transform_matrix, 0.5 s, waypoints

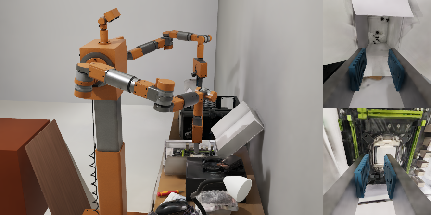R 480 -223 92, 0 8 -100, -1 100 8, 19. L 486 426 216, 0 1 -100, -31 95 1, 30. Camera 473 -1775 862, -10 93 -34, 99 10 0
right matrix: -1.000 -0.010 -0.005 0.480 -0.010 0.997 0.082 -0.223 0.004 0.082 -0.997 0.092; gripper: 0.019
left matrix: -0.952 -0.305 0.001 0.486 -0.305 0.952 0.007 0.426 -0.003 0.006 -1.000 0.216; gripper: 0.030

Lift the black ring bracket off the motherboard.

right matrix: -1.000 -0.018 -0.005 0.488 -0.018 1.000 0.003 -0.239 0.005 0.003 -1.000 0.077; gripper: 0.018
left matrix: -0.952 -0.306 -0.001 0.486 -0.306 0.952 0.010 0.426 -0.002 0.010 -1.000 0.216
